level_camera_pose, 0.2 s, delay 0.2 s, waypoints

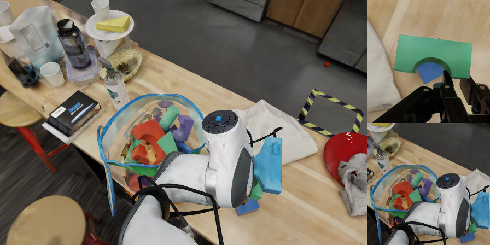R 181 707 233, 33 94 -8, -23 0 -97, 18. Camera 882, 0 83 55, 100 0 0
R545677308533594492477500403018

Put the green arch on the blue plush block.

R545694306545590498499498400000
